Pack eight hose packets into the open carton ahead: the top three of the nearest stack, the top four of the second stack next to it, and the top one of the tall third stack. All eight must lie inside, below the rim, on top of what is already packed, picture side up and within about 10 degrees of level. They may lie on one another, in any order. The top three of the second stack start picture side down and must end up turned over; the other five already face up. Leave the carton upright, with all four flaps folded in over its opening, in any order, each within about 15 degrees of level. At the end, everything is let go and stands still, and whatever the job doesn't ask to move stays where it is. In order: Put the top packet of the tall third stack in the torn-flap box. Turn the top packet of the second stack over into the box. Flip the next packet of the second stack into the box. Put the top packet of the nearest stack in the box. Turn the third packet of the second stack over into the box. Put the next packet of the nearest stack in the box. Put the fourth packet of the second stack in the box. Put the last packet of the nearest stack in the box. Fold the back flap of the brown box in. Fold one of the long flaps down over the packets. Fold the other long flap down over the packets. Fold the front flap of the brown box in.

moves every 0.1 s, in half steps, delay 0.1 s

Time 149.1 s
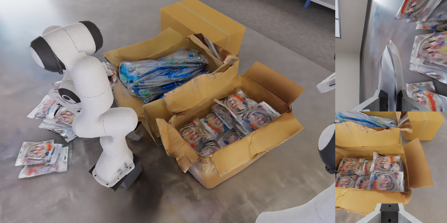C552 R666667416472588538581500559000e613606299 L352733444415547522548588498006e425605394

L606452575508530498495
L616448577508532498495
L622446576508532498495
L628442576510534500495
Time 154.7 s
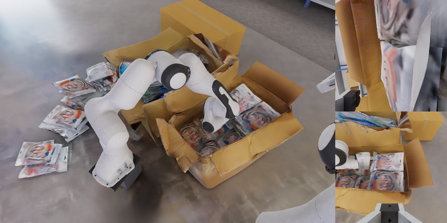C552 R666667416472588538581500559000e613606299 L600755459562530572473595484075e501645415

L500504502
L500504500
L500504500
hold
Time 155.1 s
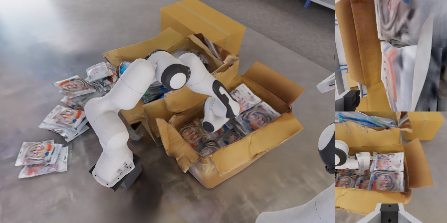C552 R666667416472588538581500559000e613606299 L600755459562530572473595483075e501645415

hold
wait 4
R506506506502500502500 L494500492
R510514510504500504500 L489502484
R525534519512502507500 L475500469
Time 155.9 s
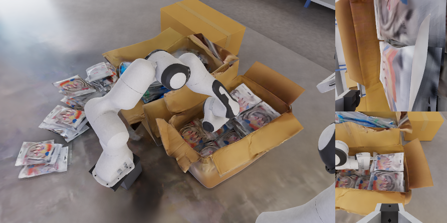C552 R666667416471588538581501559000e613606299 L599756458562531572473595483075e501644415

R533550526517502511500 L466494462
R540564532521504513500 L464468460
R542566538521502515500 L468444467
R542562540523502515500 L481404481
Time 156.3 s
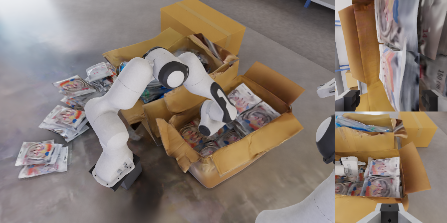C552 R673678421465580549582500557000e617610307 L594753451563531572473595483075e498638411

R544562538523502515500 L489384488
R544562536523504513500 L490358496492490500500
R542560538523502515500 L484348499486482499500
R542562540523502515500 L470352505476468493500
